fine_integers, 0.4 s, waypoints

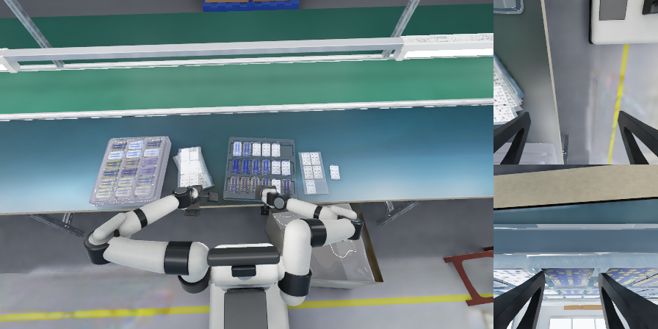R 422 -109 23, 58 -5 -82, 9 100 0, 53. L 300 215 153, -1 -2 -100, -100 1 1, 89. Camera -114 -9 1264, 48 -1 -87, -3 -100 -1
42191,-10929,2267,1121,25219,-316,5251,30024,21506,15271,21938,-22264,111,8903

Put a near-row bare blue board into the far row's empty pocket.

42189,-10942,2223,1125,25224,-322,3973,30026,21516,15275,21942,-22265,108,8895
